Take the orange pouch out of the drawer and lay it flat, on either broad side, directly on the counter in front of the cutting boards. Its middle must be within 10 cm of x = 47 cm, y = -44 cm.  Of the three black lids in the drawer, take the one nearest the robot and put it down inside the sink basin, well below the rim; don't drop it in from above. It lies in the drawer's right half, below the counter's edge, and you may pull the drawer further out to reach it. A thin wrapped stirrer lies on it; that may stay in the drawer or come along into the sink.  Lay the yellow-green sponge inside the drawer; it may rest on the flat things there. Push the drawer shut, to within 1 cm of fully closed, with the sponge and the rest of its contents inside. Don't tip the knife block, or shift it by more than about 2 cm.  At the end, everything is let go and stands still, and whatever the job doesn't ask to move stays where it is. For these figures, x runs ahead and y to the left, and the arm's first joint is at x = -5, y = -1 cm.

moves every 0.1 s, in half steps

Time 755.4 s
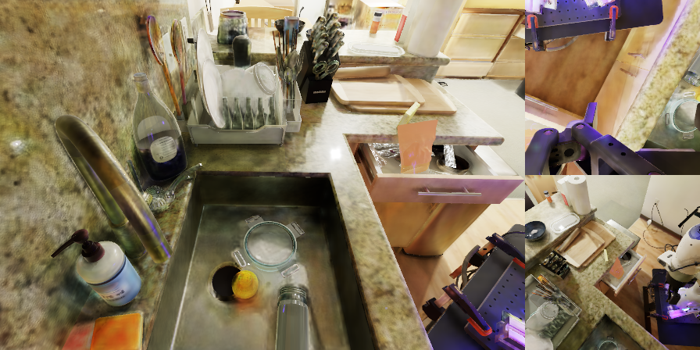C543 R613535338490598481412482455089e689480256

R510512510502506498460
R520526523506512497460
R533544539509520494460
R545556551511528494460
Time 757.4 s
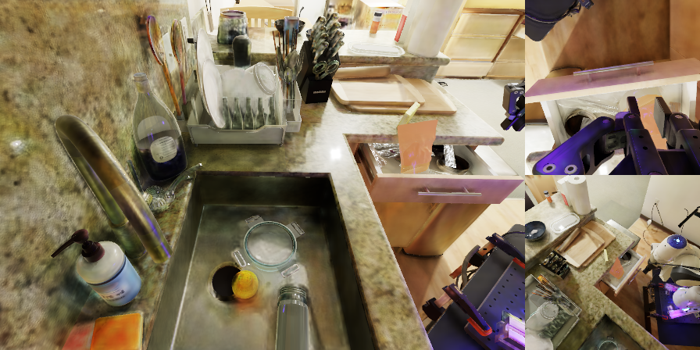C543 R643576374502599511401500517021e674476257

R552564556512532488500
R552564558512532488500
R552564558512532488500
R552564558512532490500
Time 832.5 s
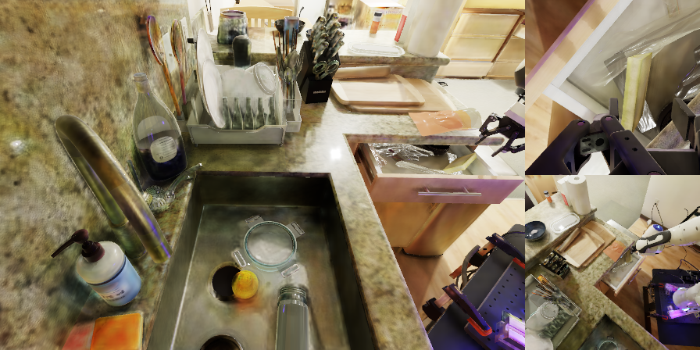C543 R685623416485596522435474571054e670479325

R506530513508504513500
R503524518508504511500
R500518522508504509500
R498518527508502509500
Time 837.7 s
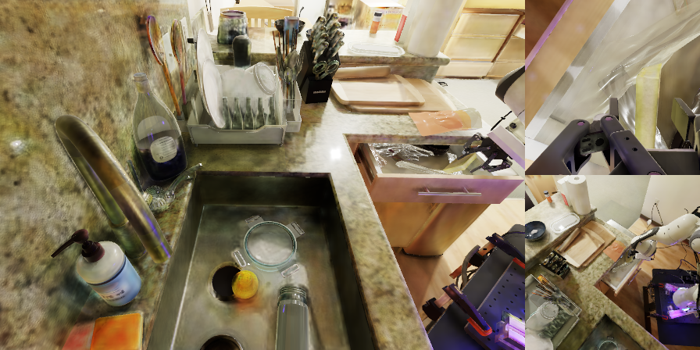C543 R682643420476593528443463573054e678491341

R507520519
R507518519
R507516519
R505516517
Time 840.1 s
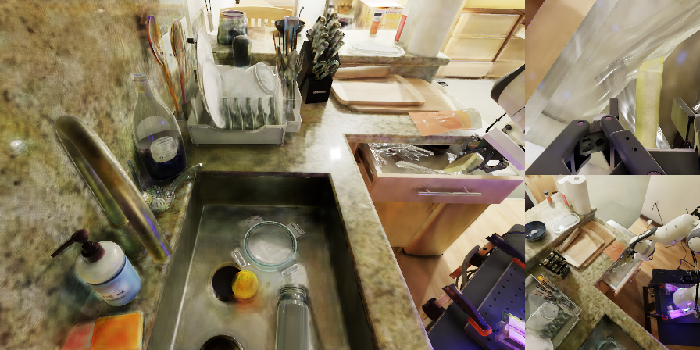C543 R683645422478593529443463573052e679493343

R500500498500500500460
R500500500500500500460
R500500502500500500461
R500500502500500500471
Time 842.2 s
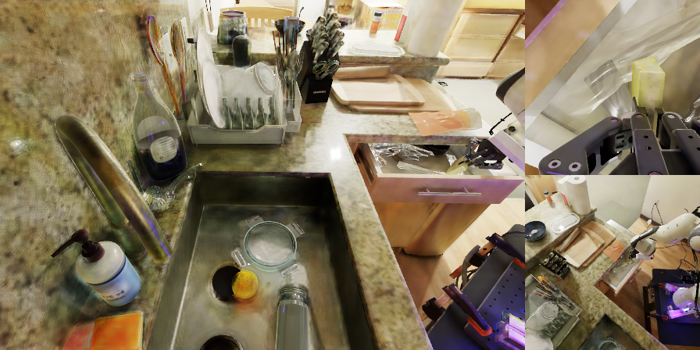C543 R681644421470591528435459563011e681493342

R485478492509456519490
R483478493509454519490
R481478493511454518490
R481480493511454518490
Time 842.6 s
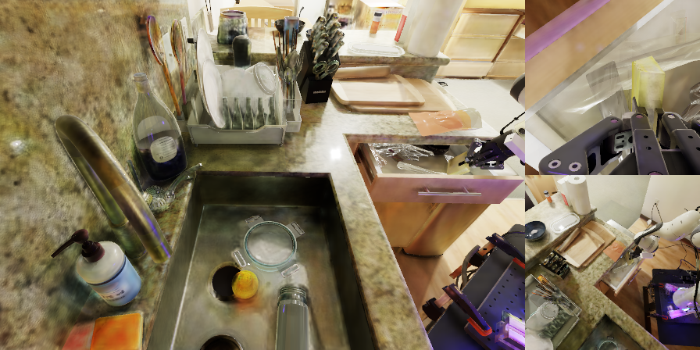C543 R678643418456587524426450545011e685492340

R481482493511454518490
R483488493509456517490
R483494495509460515490
R487500496506468513490
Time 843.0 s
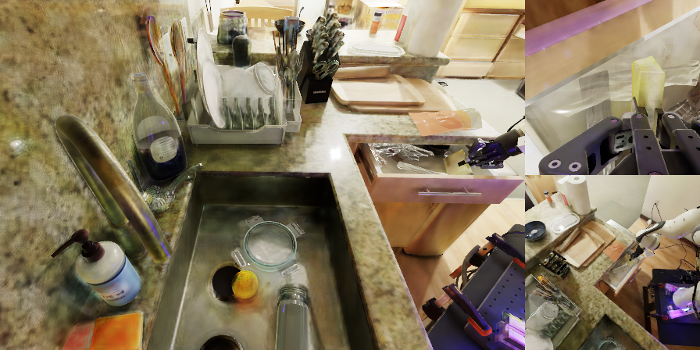C543 R675641416446582519422443527011e688492340

R488506500504476510490
R488512502501482508490
R487514504501484508490
R491512506499488506490
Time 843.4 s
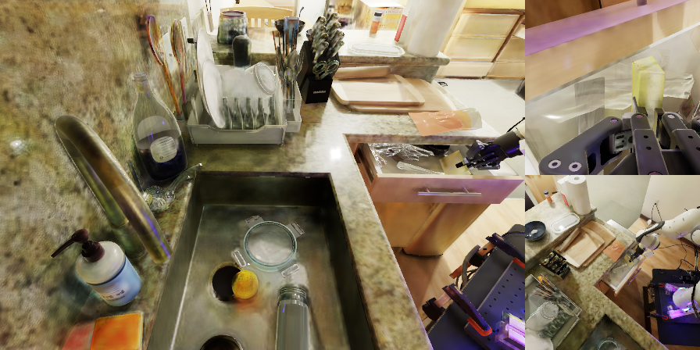C543 R673642415442580516422440519011e689494340

R495508507499492504490
R499506508499494504490
R501502508
R503502508
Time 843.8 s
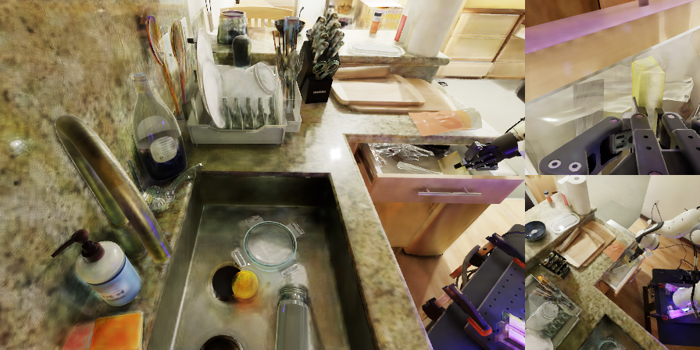C543 R672643415442580515422440518011e689495341

R503502508
R503502506
R503502504
hold
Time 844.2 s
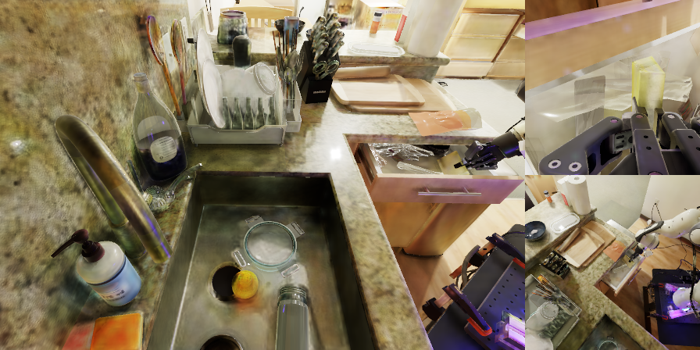C543 R673643416440579514423439516011e690495342

hold
hold
hold
hold
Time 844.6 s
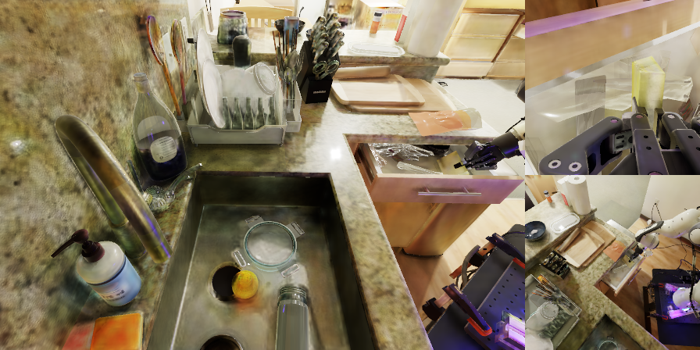C543 R673643416440579513423438517011e691496342

R498498500500502500540
R500498500500502500540
R500498500500500500540
R500498500500500498540
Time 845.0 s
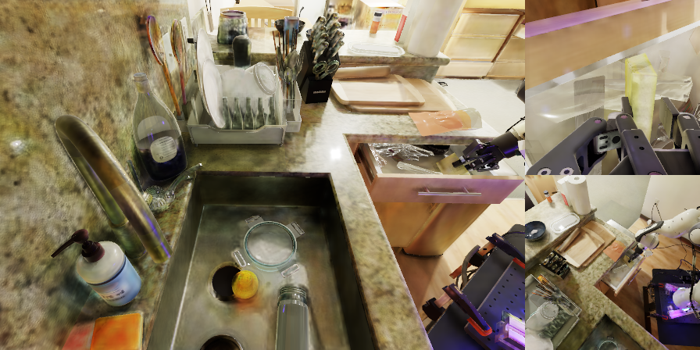C543 R673643416440579513423438517037e691496342

R500498500500500498530
R500498500500500498520
R500498500500500498510
hold
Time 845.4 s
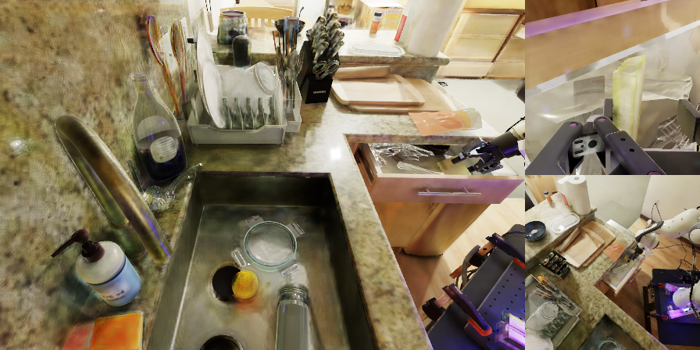C543 R673643416440579513423438517063e691496342

hold
hold
hold
hold
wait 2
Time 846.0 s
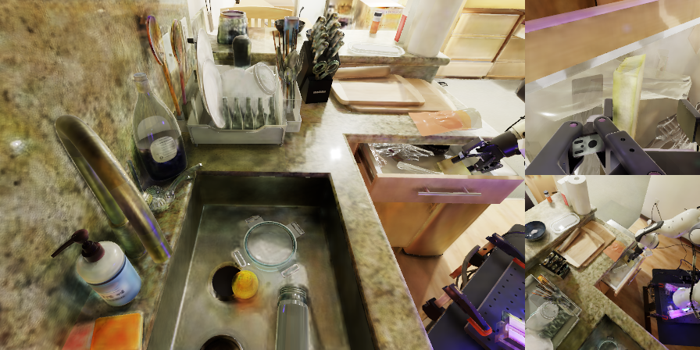C543 R672642416440579513423439517063e690495342

R502502498
R503502495
R511492494
R521480492
R533462490
R540448485
R541436481
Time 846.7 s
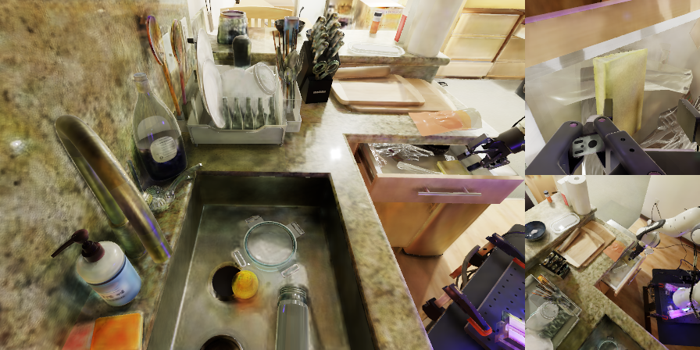C543 R677638417442580514421440517063e690493339

R543432477
R540432475
R540436473499500506500
R524456476499500506500
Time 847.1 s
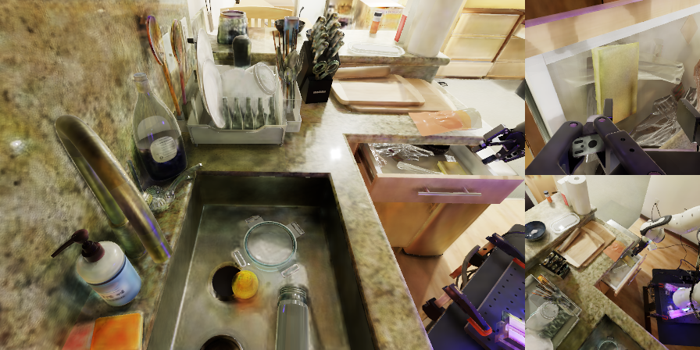C543 R684629416442580514421441517063e689489335

R512474478499500506500
R501488482
R495496485499498504500
R496496487
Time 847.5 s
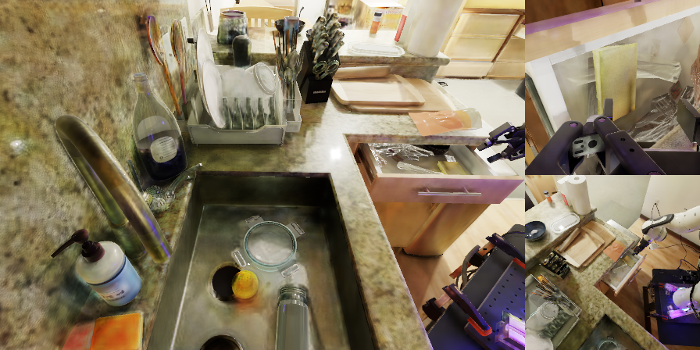C543 R685628415442580514422440517063e689487333

R498496488
R498496490
R501496494
R501496496
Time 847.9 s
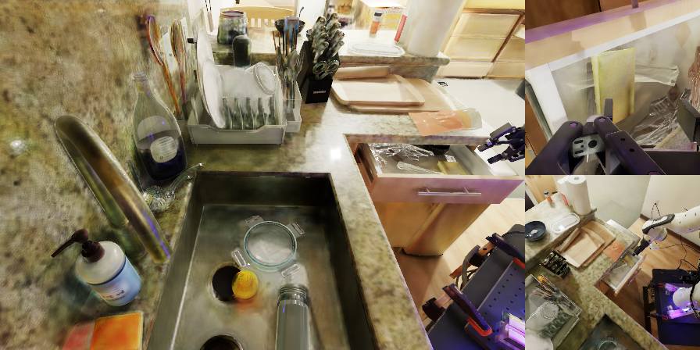C543 R685627413441579513423439518063e689487332

hold
hold
hold
hold
hold
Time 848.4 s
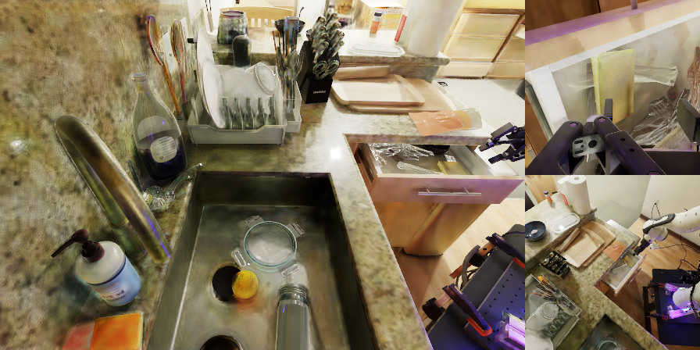C543 R685627413441579513423439518063e689487332

R496494489499494492478
R492488475495492483478
R487478460491488469482
R483472448487488458493
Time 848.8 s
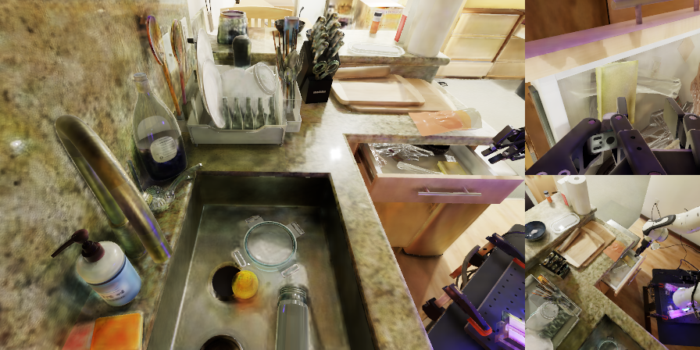C543 R684626409446584507417445514040e686484329

R480466443485488450500
R480462441487488447500
R483464438489490447500
R485466436489490449500
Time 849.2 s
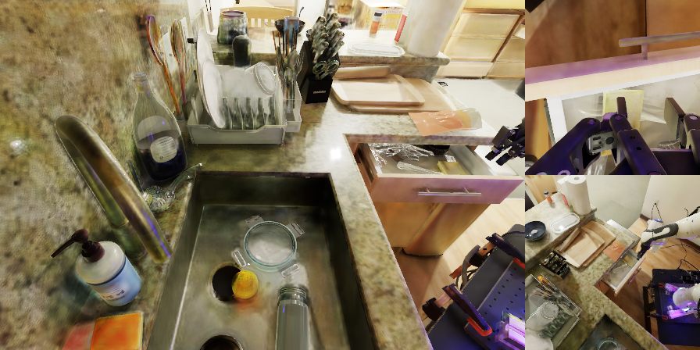C543 R681621399468595495405468508041e676478321

R482480432490490451500
R478490433492490451500
R471514438495492458500
R464532445498494464500
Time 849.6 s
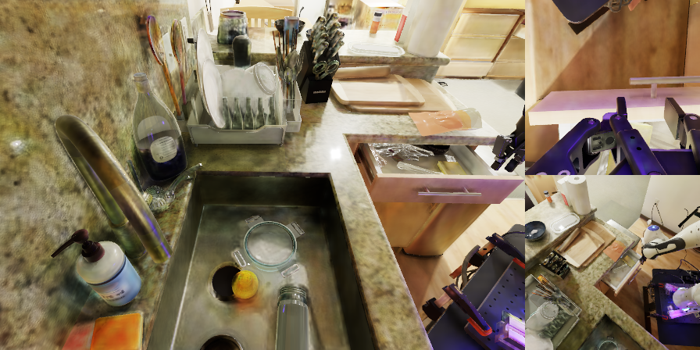C543 R678620389490598486401490502041e670474314

R461552460500498478500
R461566472504500485500
R461576484505502493500
R460584491506504497500
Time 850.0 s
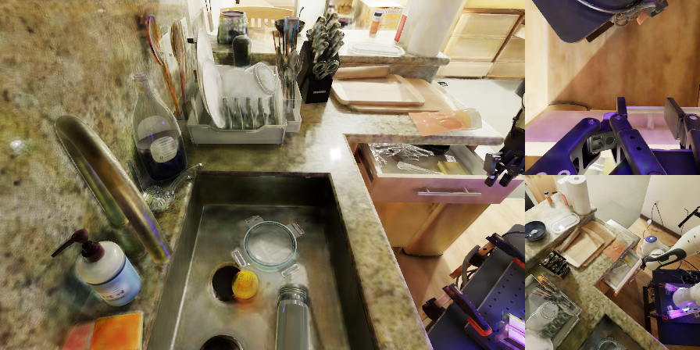C543 R673629380500599485400500499041e668474315

R458590493504504499500
R457592495
R458592501504504499500
R456592505506504499500
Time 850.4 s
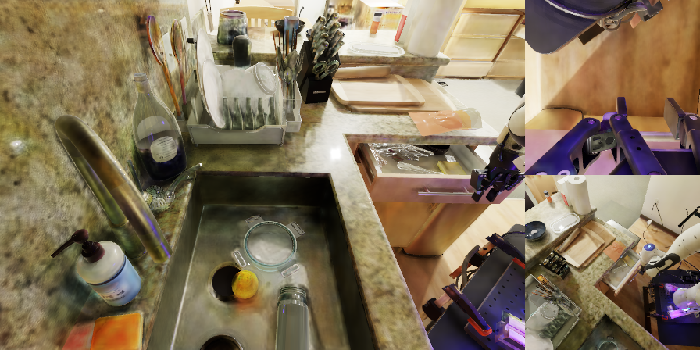C543 R667641376500599485400500499041e668478325

R466576528514504500500
R475562547520504499500
R486540563524506498500
R494524572526506498500
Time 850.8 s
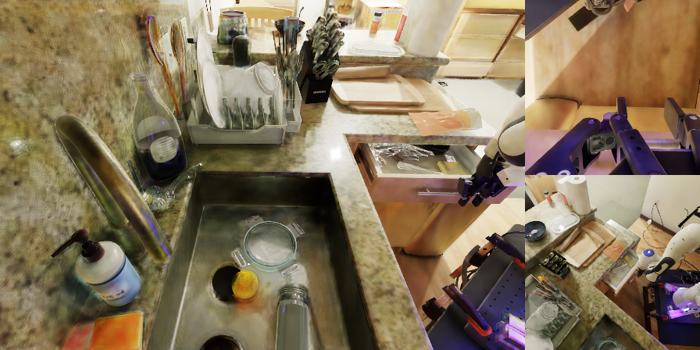C543 R664648379500600492400500499041e668483332

R496514584528504497500
R497512592528504499500
R499510600530504499500
R499510612534504498500
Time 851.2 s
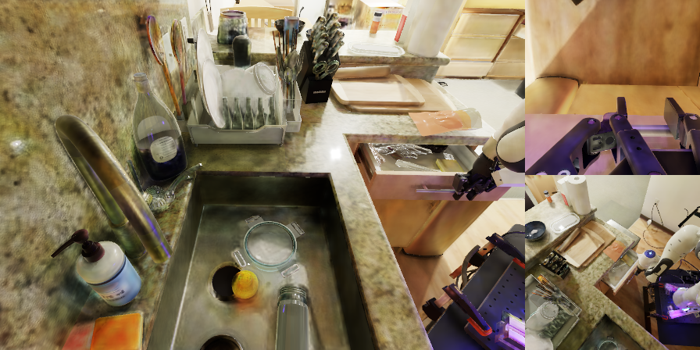C543 R664649387500600505400500499041e666485336

R498510620536504498500
R499508624536504498500
R499508626536502500500
R499506626536502500500
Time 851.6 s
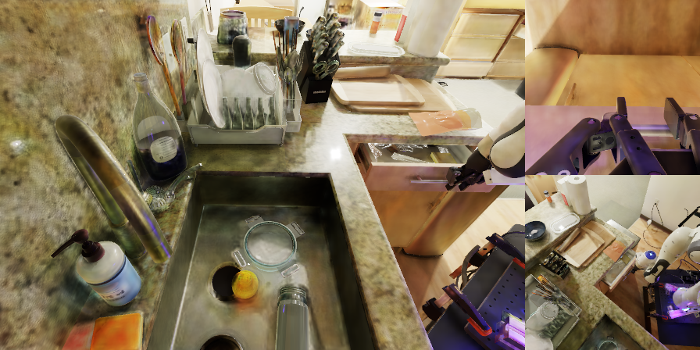C543 R664649399500598519400500500041e665489341

R499506624535502500500
R499504624534502498500
R499504624534502498500
R499504624532502499500
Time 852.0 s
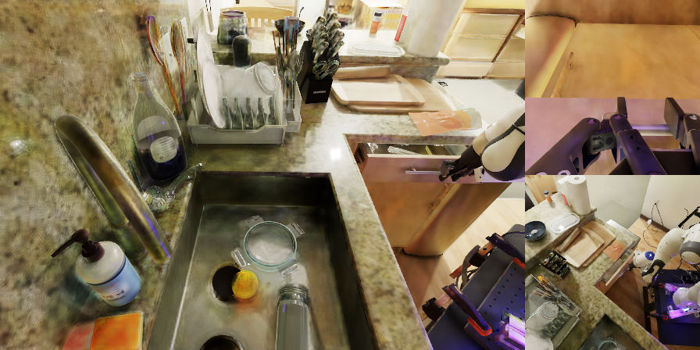C543 R664650411500595532400500499041e664494346

R499502626532504499500
R498502622530504499500
R499502602526504500500
R498502594522504498500
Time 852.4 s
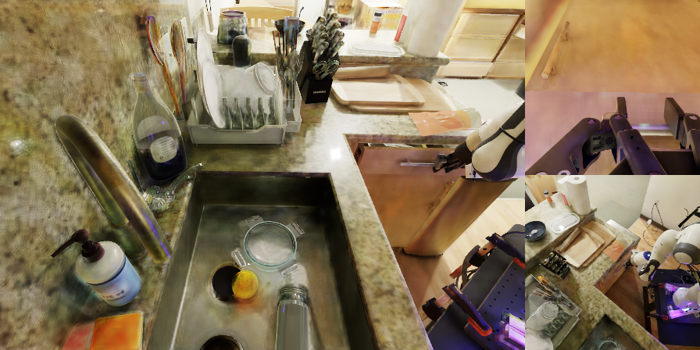C543 R664650422500591541400500499041e663499350

R498502584520504499500
R497500578518504499500
R498500571516504499500
R497500567514504500500
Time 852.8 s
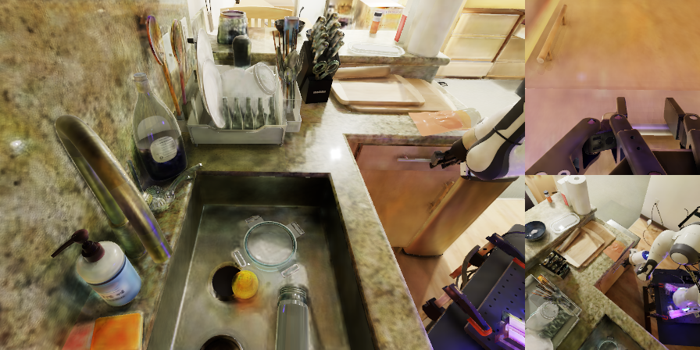C543 R664650427500589545400500499041e663501352

R499500563512504498500
R497500555510504498500
R497500553510504498500
R497500553510504498500
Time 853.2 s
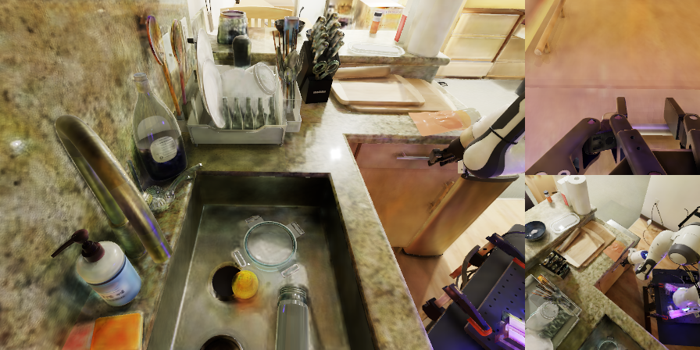C543 R664650430500589546400500500041e663503353

R497500555510504498500
R497500551510504498500
R498500547508502499500
R497500541508502499500
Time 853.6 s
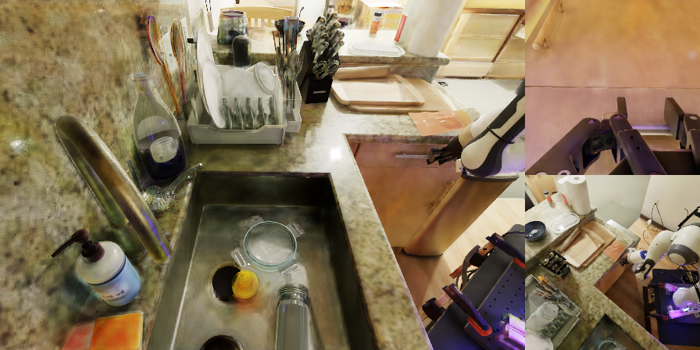C543 R664650432500588547400500500041e663503354

R496500539508502499500
R498500537508502499500
R498500535508502499500
R497500533506504499500
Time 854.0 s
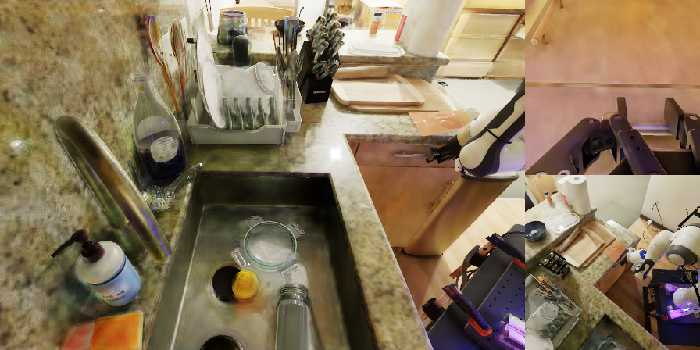C543 R664650434500588548400501500041e662504354

R496500525506502499500
R498496523
R499492520
R501490518
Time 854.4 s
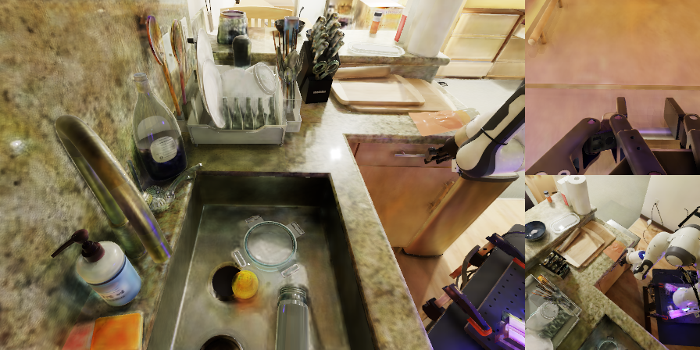C543 R664651435501588548400501500041e661505355

R501490518
R501478508504502501540
R501468496502502502540
R501450480500502502540
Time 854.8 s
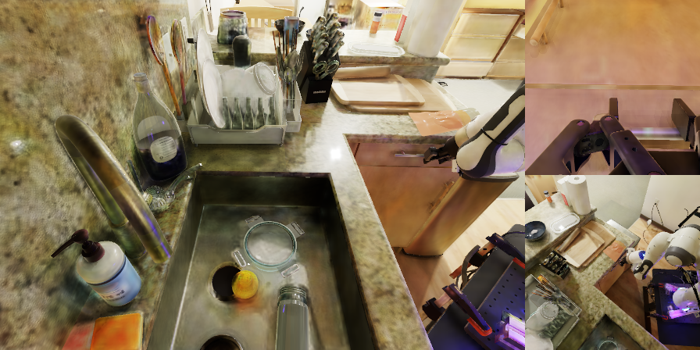C543 R665651435501588548400501501059e661505355

R496434462498502502535
R493418446496500503525
R493408432494500503515
R493408420490500502505
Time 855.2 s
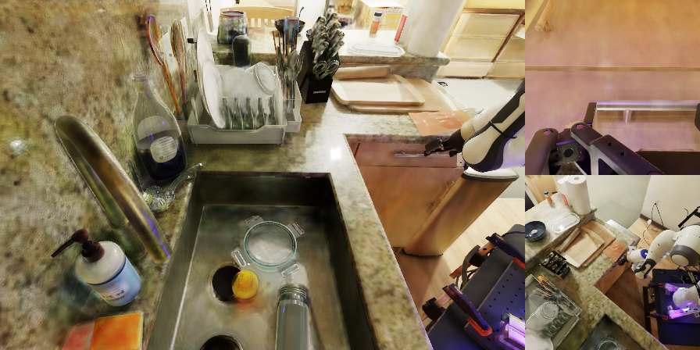C543 R664642435501586551400501501089e661499350

R496428395484500503500
R497458399482500501500
R499480413484500501500
R499498425484500501500
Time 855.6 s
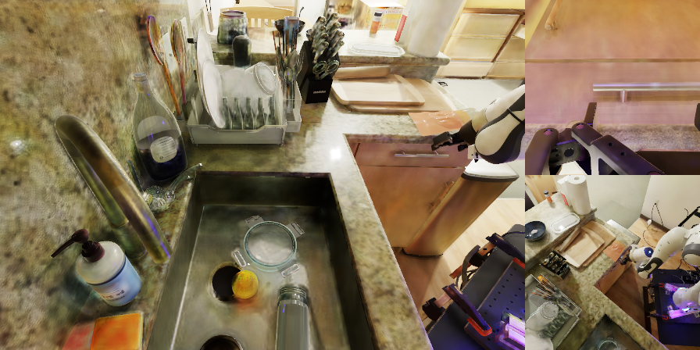C543 R664634430501587550400500502089e662491343

R499510433486500500500
R500514439486500500500
R499514443486500500500
R500508451488500500500
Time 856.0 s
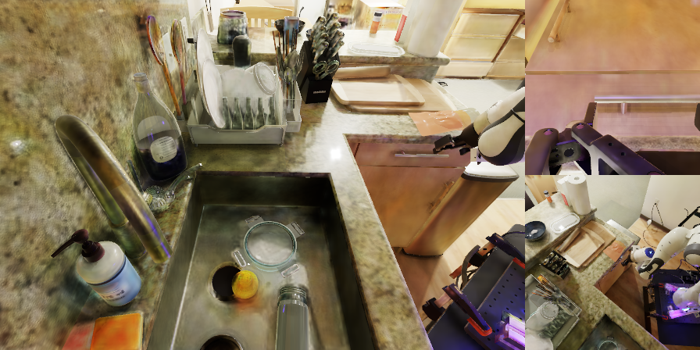C543 R664635425501589546400500502089e662490341

R498500466492498501500
R497496480
R499498492
hold
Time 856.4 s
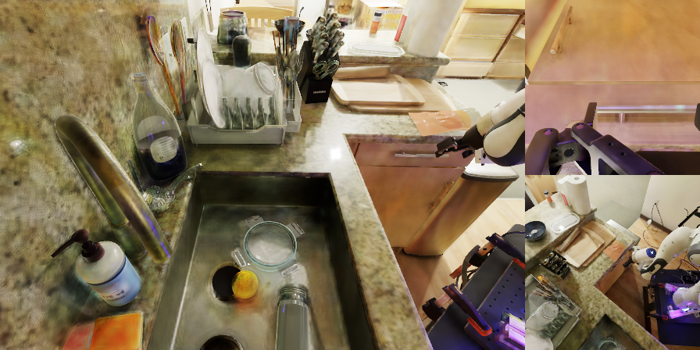C543 R664634421501590544400500501089e662488339

R503502504
R503504506
R501504506
R499504506
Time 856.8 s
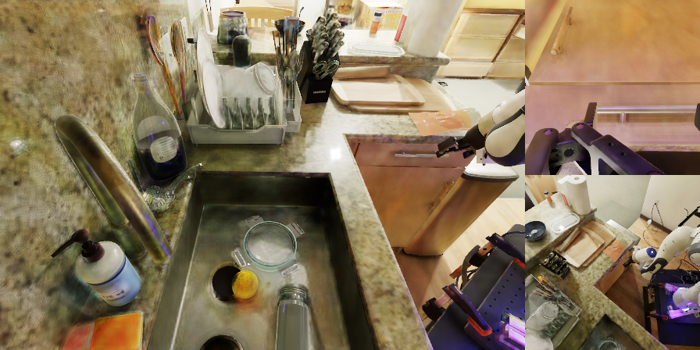C543 R664634421500590544400500501089e663488339

R499504506
R499504506
R499504506
R501504506
R501504506
R501504506
R501504504
R501502504
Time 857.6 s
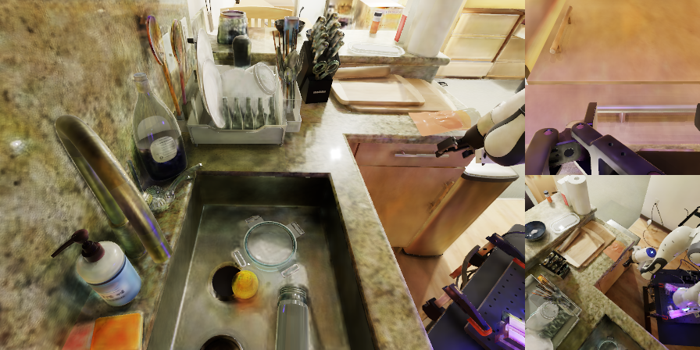C543 R664635422500590544400500501089e663488339

hold
hold
hold
hold
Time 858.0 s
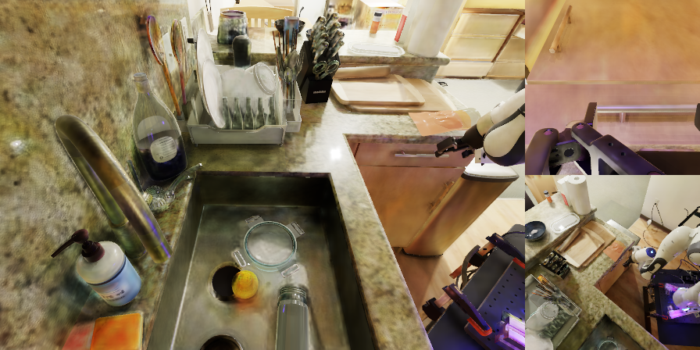C543 R664635422500590544400500501089e663488340

hold
hold
hold
hold
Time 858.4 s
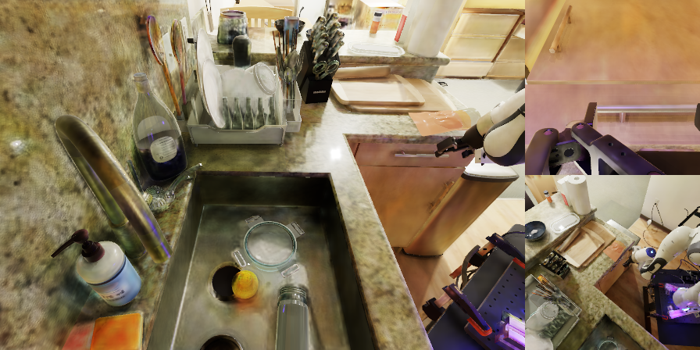C543 R664635422500590544400500501089e663488340

hold
hold
hold
hold
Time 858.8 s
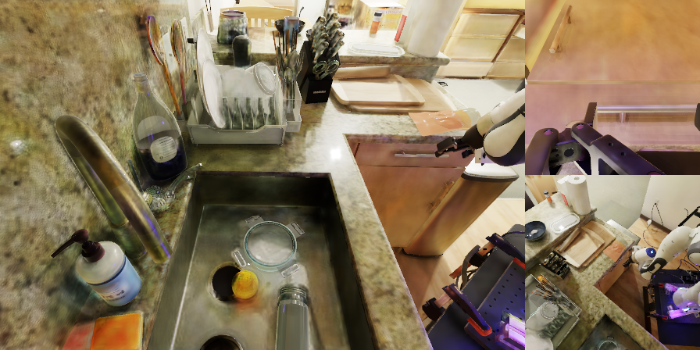C543 R664635422500590544400500501089e663488340

hold
hold
hold
hold
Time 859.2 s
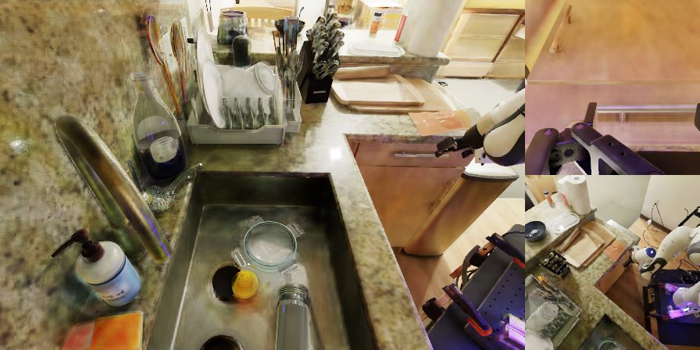C543 R664635422500590544400500501089e663488340

done
